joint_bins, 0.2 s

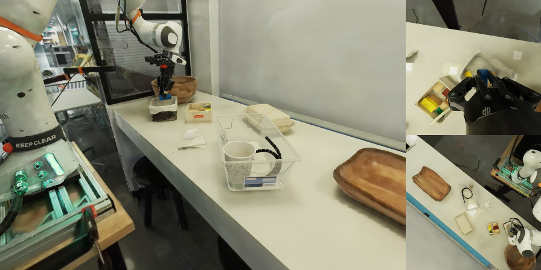R joints 4 36 20 -97 -3 115 22, 545 246 129, -31 5 -95, -1 100 6, 28. Camera 19 -696 406, 57 69 -45, 75 -66 -6

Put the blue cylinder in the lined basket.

129 129 128 128 127 129 131 1
